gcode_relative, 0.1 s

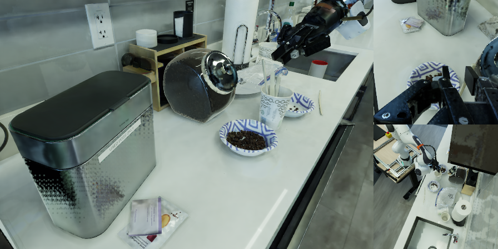R 495 100 222, -1 84 -54, 100 3 2, 27. Camera 78 571 401, 75 -38 -54, -45 -89 1

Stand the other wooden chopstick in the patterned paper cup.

G91 G1 X0.0 Y0.0 Z0.0 A0.2 B0.1 C0.0 S27.7
